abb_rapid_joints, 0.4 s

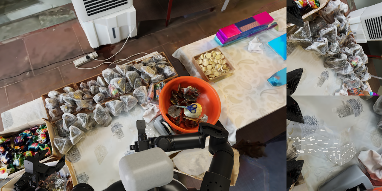R joints -61 -31 92 -125 -135 -2 -90, 287 -3 147, 16 1 -99, 3 -100 0, 82. L joints 33 8 60 -140 0 46 -76, 267 448 247, 75 -29 -60, -36 -93 0, 92. Camera 40 10 1389, 42 -3 -91, -5 -100 1
T_ROB_R: MoveAbsJ [-60.9,-30.9,91.6,-124.7,-134.8,-1.5,-89.7], vmax, fine, tool0;
T_ROB_R: g_MoveTo 81.5;
T_ROB_L: MoveAbsJ [32.8,8.1,59.5,-139.7,-0.3,45.7,-76.0], vmax, fine, tool0;
T_ROB_L: g_MoveTo 92.4;

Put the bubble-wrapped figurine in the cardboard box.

T_ROB_R: MoveAbsJ [-65.6,-55.8,94.9,-142.9,-136.5,-0.3,-84.4], vmax, fine, tool0;
T_ROB_R: g_MoveTo 40.9;
